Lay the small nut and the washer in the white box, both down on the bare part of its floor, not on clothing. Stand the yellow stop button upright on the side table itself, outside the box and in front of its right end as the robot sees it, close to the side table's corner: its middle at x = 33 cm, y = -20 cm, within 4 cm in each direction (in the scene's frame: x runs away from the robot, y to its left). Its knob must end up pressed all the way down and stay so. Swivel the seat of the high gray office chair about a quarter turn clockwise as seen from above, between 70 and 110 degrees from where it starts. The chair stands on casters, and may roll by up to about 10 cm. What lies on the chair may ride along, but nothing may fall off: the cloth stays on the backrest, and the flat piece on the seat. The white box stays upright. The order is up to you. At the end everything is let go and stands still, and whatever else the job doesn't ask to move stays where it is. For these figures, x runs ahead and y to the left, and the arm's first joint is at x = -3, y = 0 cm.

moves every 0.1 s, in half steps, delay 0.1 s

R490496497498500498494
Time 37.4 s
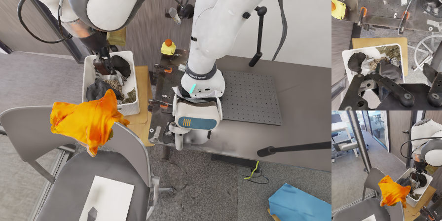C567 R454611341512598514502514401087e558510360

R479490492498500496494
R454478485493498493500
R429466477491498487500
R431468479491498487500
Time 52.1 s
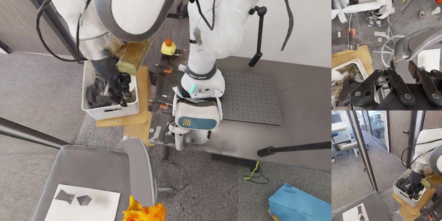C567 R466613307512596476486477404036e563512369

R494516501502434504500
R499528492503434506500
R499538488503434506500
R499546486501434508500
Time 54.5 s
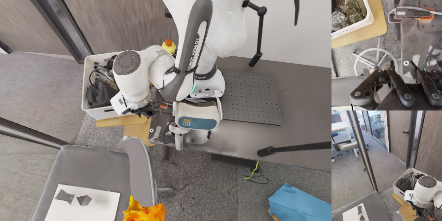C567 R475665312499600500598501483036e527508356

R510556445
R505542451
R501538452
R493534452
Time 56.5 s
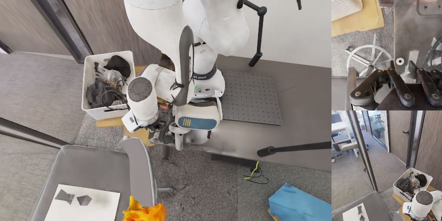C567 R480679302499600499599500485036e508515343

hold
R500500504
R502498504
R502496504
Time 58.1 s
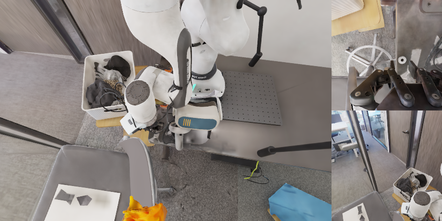C567 R479680302500600500599500485036e507515343

hold
hold
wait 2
R500508500
R502514500
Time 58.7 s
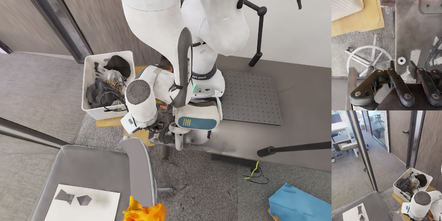C567 R480680302500600500599500485036e508515343

R502514500
R506520497498498498500
R506524495
R505526493
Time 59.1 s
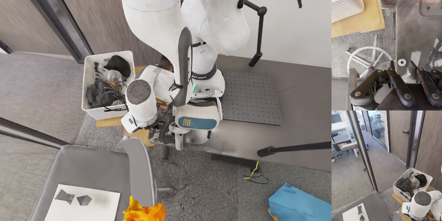C567 R480680303500600501599501485036e508515342

R505526491
R503524490
R503522490
R501520488
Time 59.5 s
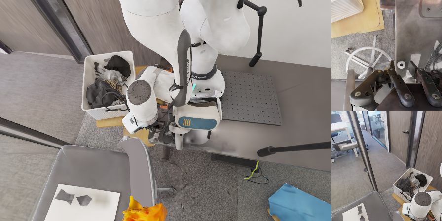C567 R480682304500600501599500486036e507516341

R499520488
R499520488
R499520488
R499520488
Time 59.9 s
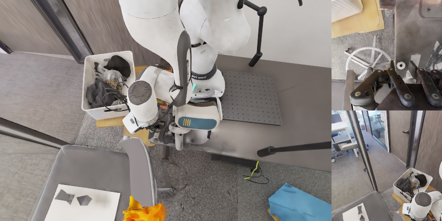C567 R481682304500600501599500486036e506517340

R499520488
R497520486
R497518486
R497518486
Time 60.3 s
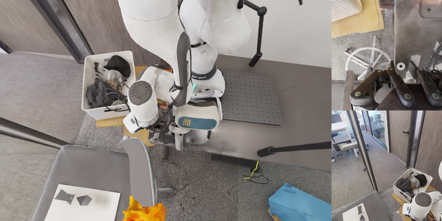C567 R481683304500600501599500486036e506517340

R497516486
R495516486
R497516488
R497512492
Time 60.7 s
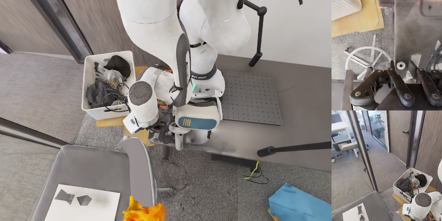C567 R481684303500600500599500486036e505518339

R498508496
hold
R500500500
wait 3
R500500500500500500464
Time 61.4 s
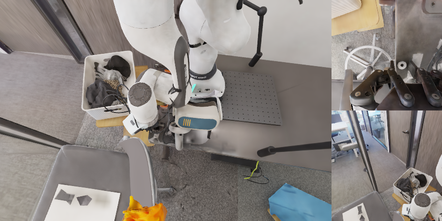C567 R480685302500600500599500486036e504519338

R500500500500500500464
R500500502500500500467
R503496506502500500478
R503496506502500500482
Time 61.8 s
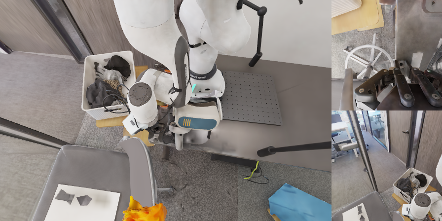C567 R480684302500600499599500486018e504518338

R503496506502500500482
R503496506502500500482
R503496506
R503496506
R503496506
R503496506
R503490506
R501484508
R501472508
R499460506
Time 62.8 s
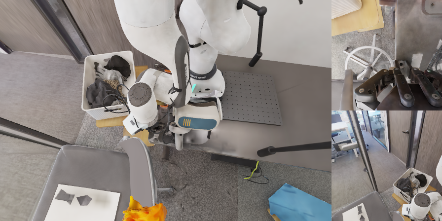C567 R481684303500600501599500486018e505518339

R496456504
R495456507
R497466508
R501476508
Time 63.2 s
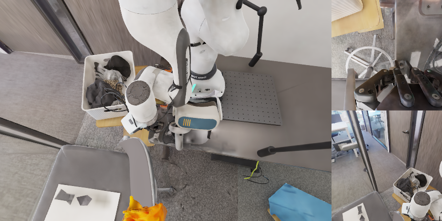C567 R480680303500600501599500485018e507516343

R503484506
R502488504
R500488502
R500488502
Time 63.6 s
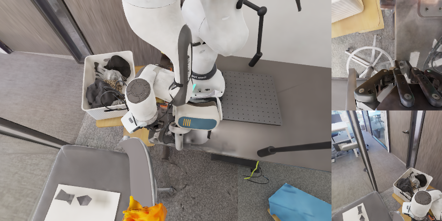C567 R480679303500600501599500485018e508515344

R500490502
R500492502
R500494502
hold
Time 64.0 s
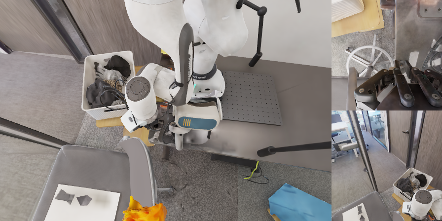C567 R480678303500600500599500486018e509514345

hold
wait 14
R494500505
R489498509
R475490527500504498490
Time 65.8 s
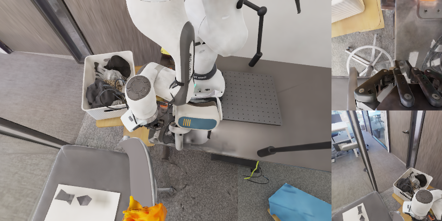C567 R480677304500600500599500486018e510514346

R464482542
R452472559502512498490
R443466572502518500490
R452466563502516502490
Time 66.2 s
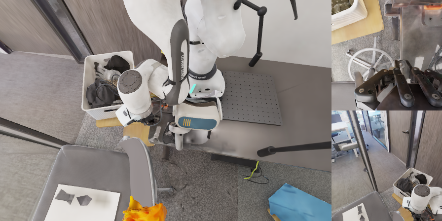C567 R474676311503600500598497480018e509513350

R455464569504522502490
R459466573506528499490
R463468568504528500490
R459468575504530500490
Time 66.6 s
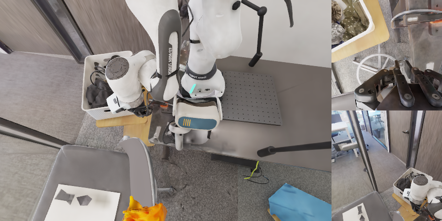C567 R467673320504600502594497467018e512511354

R454470581506534497490
R458474577506532497490
R454478581506534497490
R454484583506538497490
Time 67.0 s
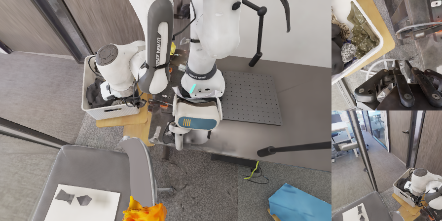C567 R462670331507600504588496452018e514510358

R459488575506536497490
R460494579506538497490
R460498583506538497490
R464502578508536497490
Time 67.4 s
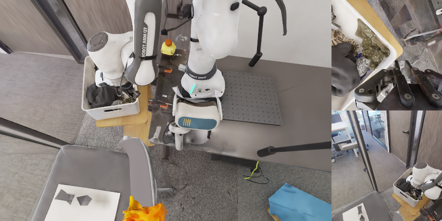C567 R457670343510599504578495437018e513510361

R462506584508536497490
R461510586510538495490
R462512580508534495490
R458514585510536495490
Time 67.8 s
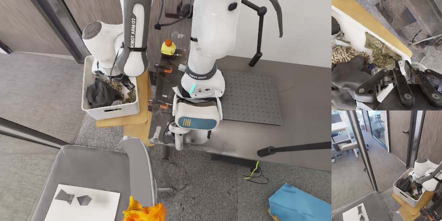C567 R452670354513599504565495424018e511511364

R457514589510538495490
R460514583510534495490
R459514589510536495490
R459516591510538495490
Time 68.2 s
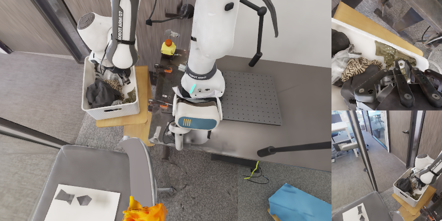C567 R448671365515599503550495414018e507512367

R463516586510534495490
R461518588510536495490
R459522593509538493490
R464522580509532493490
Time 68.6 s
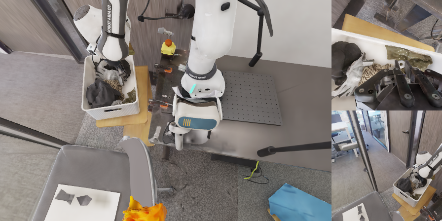C567 R443672377518598503534496406018e501515370

R465542574509530493490
R469562566508528495490
R477560547506522495490
R481576534506514497490
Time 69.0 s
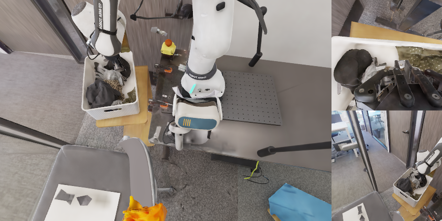C567 R440677386522598503522498402018e494519372

R482590522504510500490
R484600516504508502490
R485610514504506502490
R485616512504506502490
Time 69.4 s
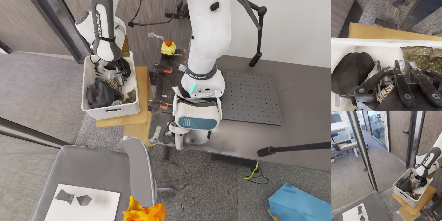C567 R439689388523597503520498402018e484526374

R485618512504504504490
R485590510502504504490
R485588510502504504490
R485588508502504504490
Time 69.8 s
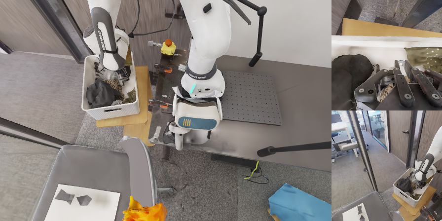C567 R440702388524597503519499402018e475536375

R484586506502504504490
R486586503502504504490
R486580503502504504490
R486568503500504504490
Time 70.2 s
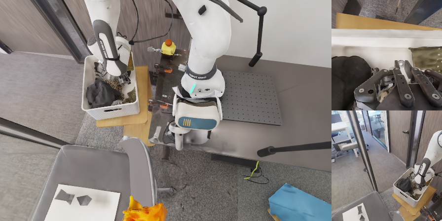C567 R439713389524597504520499402018e468544376

R486558505500504504490
R486542505500504504490
R486534505502504504490
R488530503503504506490
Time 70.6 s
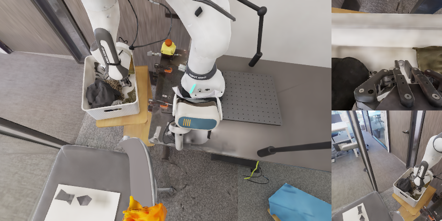C567 R439719389524597503519499402018e465550376

R488528503503504506490
R490530501502504504490
R492528503
R490526503
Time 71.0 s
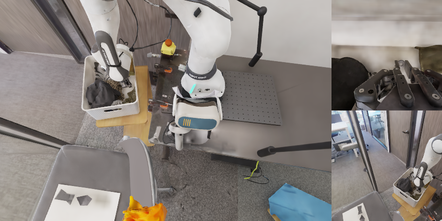C567 R439722389524597503519499402018e464552376

R490524503500504504490
R490520503501504506490
R490518503501504506490
R490516503503504506490
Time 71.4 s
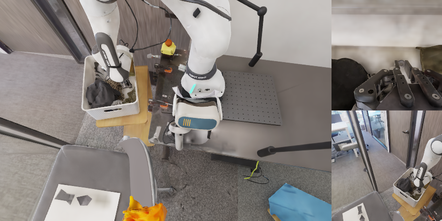C567 R439723389524597503519499402018e463554377

R490514501503504506490
R490514501502502504514
R490512503500502504510
R492510503500500502510
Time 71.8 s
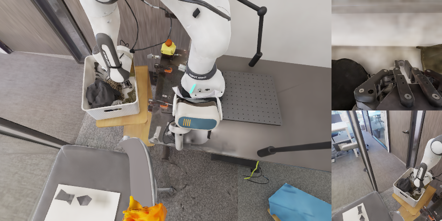C567 R439724389523597503518499402026e463554377

R494506503
R496502502
hold
hold
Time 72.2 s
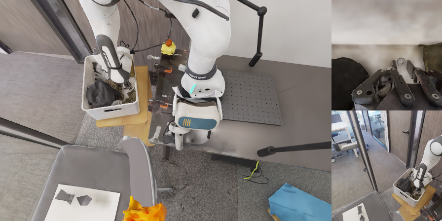C567 R438725389522597504518500402028e462556377

hold
R504496500
R506496499
R506496499
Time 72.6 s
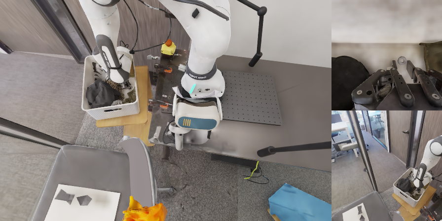C567 R437725389522598503518500402028e462556377

R506496499
R506496499
R506496499
R506496499
R506496499
R506496499
R506496499
R504496500
R504496500
R504496500
R504496498
R502496498
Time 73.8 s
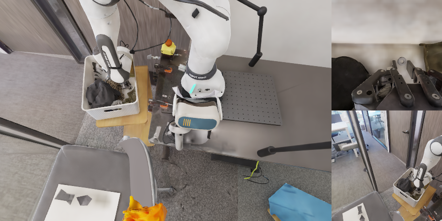C567 R438725389522597503518499402028e462556377

R502496500
R500496500
hold
R498496500
